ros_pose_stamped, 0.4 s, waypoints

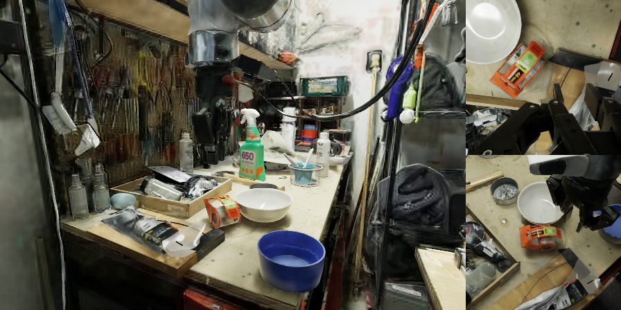R 555 88 179, 2 -3 -100, -14 99 -3, 31. Camera 304 495 273, 46 -87 -19, -89 -46 -1
pose: {position: {x: 0.5549, y: 0.0884, z: 0.1788}, orientation: {x: -0.071, y: 0.997, z: -0.013, w: 0.008}}
gripper: {position: 0.0306}

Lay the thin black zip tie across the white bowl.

pose: {position: {x: 0.6565, y: 0.0988, z: 0.0666}, orientation: {x: -0.070, y: 0.998, z: -0.005, w: -0.002}}
gripper: {position: 0.0222}
